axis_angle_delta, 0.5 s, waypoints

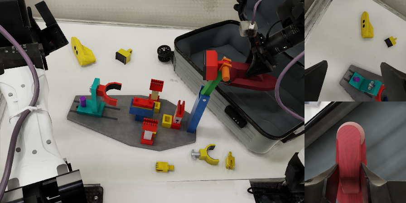R 341 -228 165, 10 61 -78, 99 -13 3, 31. L 290 366 266, 90 16 -41, 33 -87 37, 86. Camera -252 190 710, 63 -15 -76, -8 -99 13

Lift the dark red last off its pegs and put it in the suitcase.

right position: -0.9 -1.9 -6.8; rotation: 0.93 -0.19 -0.31 2.5; gripper: 0.0
left position: 0.0 0.0 0.0
